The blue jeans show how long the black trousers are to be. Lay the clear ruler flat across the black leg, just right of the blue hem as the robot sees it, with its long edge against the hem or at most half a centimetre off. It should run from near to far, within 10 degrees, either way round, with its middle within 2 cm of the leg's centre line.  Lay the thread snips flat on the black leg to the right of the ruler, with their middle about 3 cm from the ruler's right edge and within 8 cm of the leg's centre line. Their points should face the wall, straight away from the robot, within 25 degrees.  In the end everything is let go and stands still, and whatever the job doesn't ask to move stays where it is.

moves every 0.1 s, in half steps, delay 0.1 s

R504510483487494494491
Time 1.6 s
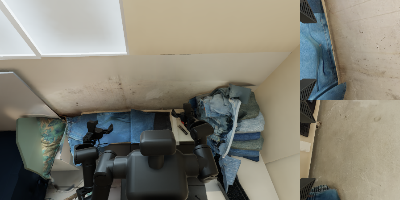C557 R561783409485559579598500518108e584773291 L419782382519557580597499477108e423768254

R508520465476486489491
R514512466475484487484
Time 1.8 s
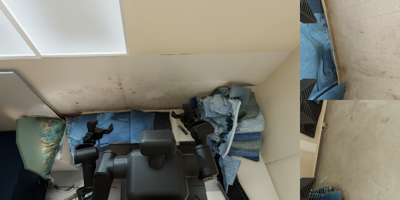C557 R559785406482566573597500523103e588772294 L419782382519557580597499477108e423768254

R530522460470484481488e640428559
R532526454465482480484e632418565
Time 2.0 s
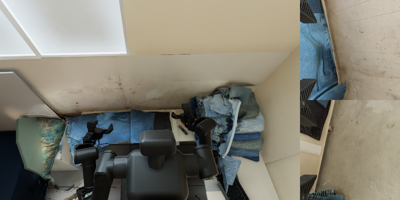C557 R560787403482571568596498528093e596768298 L419782382519557580597499477108e423768254

R533528448461480480489e616412567
R535528449461480480484e607406563
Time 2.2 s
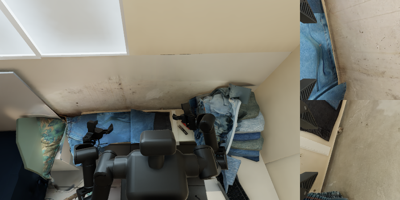C557 R561790398482580558594496534085e607761304 L419782382519557580597499477108e423768254

R532528454464482479489e591402558
R528526461470484481484
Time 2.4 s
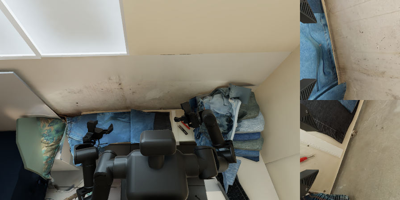C557 R564793393484588545591495541077e615752309 L419782382519557580597499477108e423768254

R518526461471484482488
R519524462473484483484e534424550
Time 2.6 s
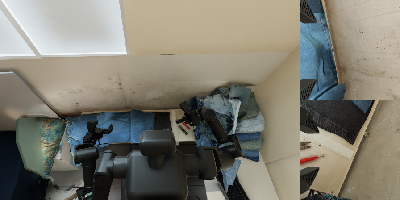C557 R565796388487593535588495547068e620744314 L419782382519557580597499477108e423768254

R516522463472484484488e525426549
R515510481483490489492
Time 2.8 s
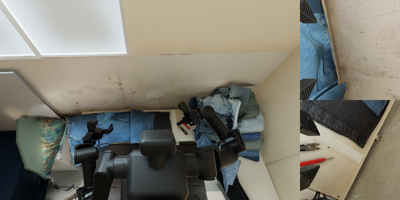C557 R567798383490596524585496552060e622738319 L419782382519557580597499477108e423768254

R512510484487492491489
R511514476482490491491
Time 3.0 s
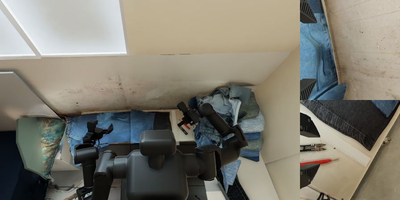C557 R567799382491598520583496555055e623735322 L419782382519557580597499477108e423768254

R511514476483490489493e503460533
R506506490492494495500e508462521
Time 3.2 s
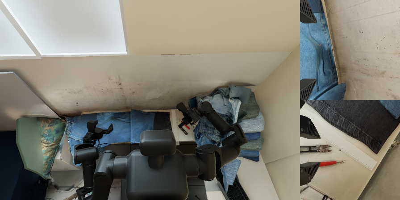C557 R568801378494599512581498558050e623732324 L419782382519557580597499477108e423768254

R510502495494494494490
R506504490492494495491
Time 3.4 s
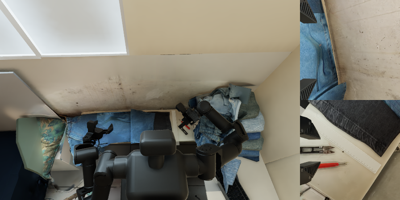C557 R569801378495599510580497560047e623730326 L419782382519557580597499477108e423768254

R503508488492494495493
R502506489492496495500e497478519
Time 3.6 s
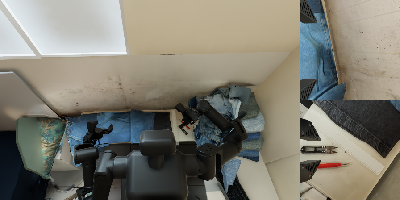C557 R570802377497600507579498561041e623729328 L419782382519557580597499477108e423768254

R503506488490496496500e499472521
R508504491492494495500
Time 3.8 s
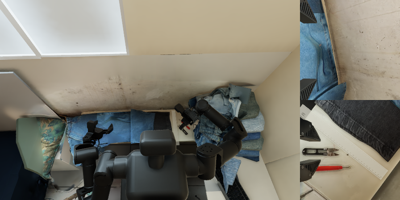C557 R569803375498600504578499563041e622727329 L419782382519557580597499477108e423768254

R509502496496496495500
R500502500
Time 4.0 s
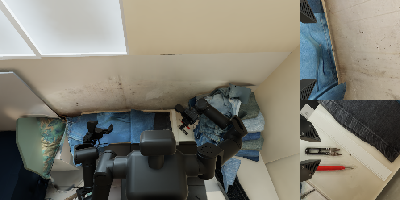C557 R570803374500600501577499564041e622726330 L419782382519557580597499477108e423768254

hold
Re502490504
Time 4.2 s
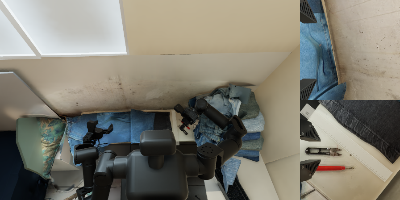C557 R570803374500600501577499564041e622725331 L419782382519557580597499477108e423768254

Re503490502
R503496502
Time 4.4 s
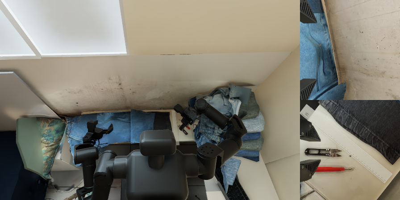C557 R570803374500600501577499564041e622725331 L419782382519557580597499477108e423768254

hold
hold
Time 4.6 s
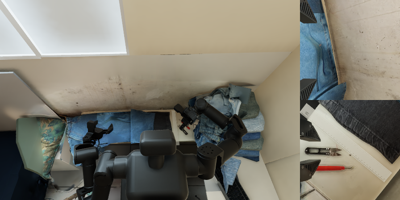C557 R570803375500600501577499564041e622725331 L419782382519557580597499477108e423768254

hold
hold
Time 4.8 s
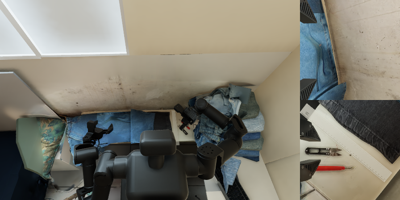C557 R570803374500600501577499564041e622724331 L419782382519557580597499477108e423768254

hold
hold
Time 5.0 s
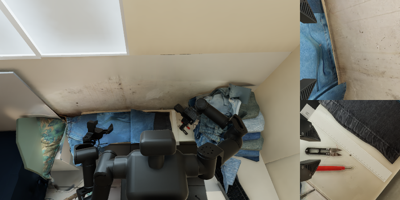C557 R570803374500600501577499564041e622724331 L419782382519557580597499477108e423768254

hold
R502522501500502500495
R502538501500502500495
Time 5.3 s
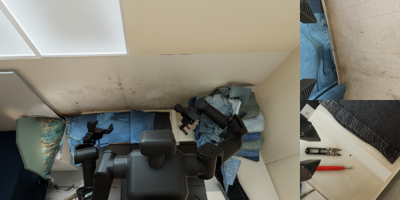C557 R571804375500600502577498564040e622725331 L419782382519557580597499477108e423768254

R500540496
R498532496497502501500e501498498
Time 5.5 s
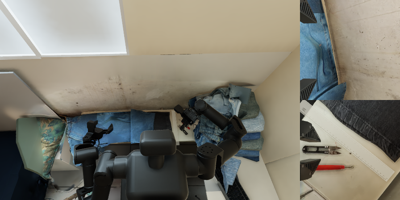C557 R571809375500600502577499564036e622727330 L419782382519557580597499477108e423768254

R499526497e503488502
R504520500
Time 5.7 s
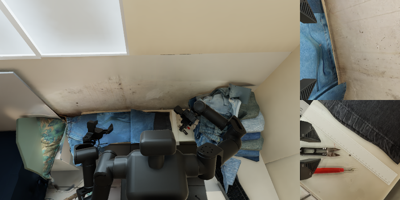C557 R570812375500600500578500563036e622727331 L419782382519557580597499477108e423768254

R502516501
R498516499
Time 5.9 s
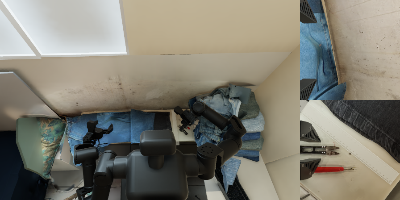C557 R571813375501600501578499563036e622726331 L419782382519557580597499477108e423768254

R498516499e504488500
R498516499e505484503
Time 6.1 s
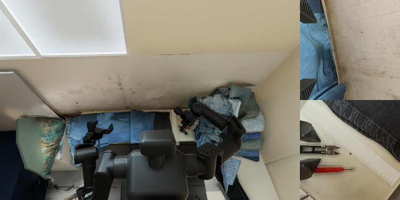C557 R570815375500600500578500563036e622726331 L419782382519557580597499477108e423768254

R504512500
R502508501
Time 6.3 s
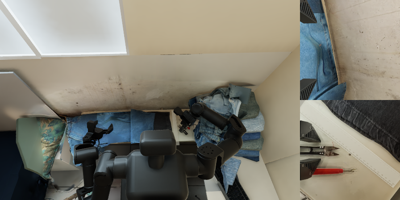C557 R571816375500600501578499563036e622725331 L419782382519557580597499477108e423768254

R498504499500502500473
R499502497500502500473
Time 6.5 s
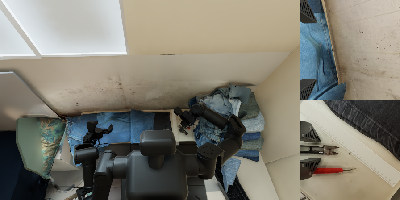C557 R571816375500600501578499563030e622725331 L419782382519557580597499477108e423768254

R499502497499500502479
R499502497500500500492
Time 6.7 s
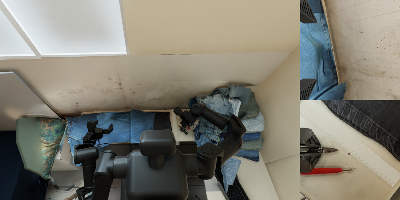C557 R571816375500600501578499562016e622725331 L419782382519557580597499477108e423768254

R499502497500500500494
R499502497500500500494
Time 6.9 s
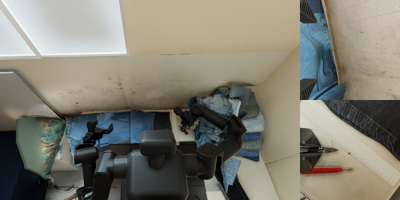C557 R571816375500600501578499562016e622725331 L419782382519557580597499477108e423768254

R499502497499500502494
R500502496
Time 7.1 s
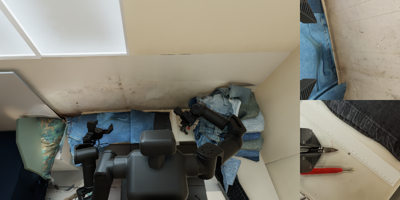C557 R571816375500600501578499562016e622725331 L419782382519557580597499477108e423768254

hold
hold
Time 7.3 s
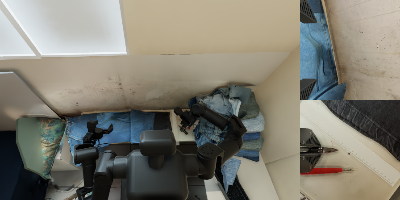C557 R571816375499600501578500562016e622725331 L419782382519557580597499477108e423768254

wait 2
R496476500
R491452499498502499490
